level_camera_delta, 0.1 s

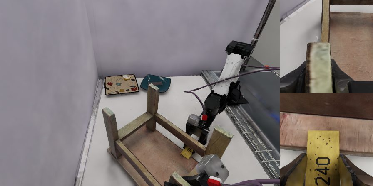R 208 611 403, -62 38 -69, -73 4 68, 37. L 76 418 182, -67 10 74, 74 -3 67, 19. Camera 644, 0 61 79, 100 0 0

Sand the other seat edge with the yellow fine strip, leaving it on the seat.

R544510477509485504463 L500503500500498497481
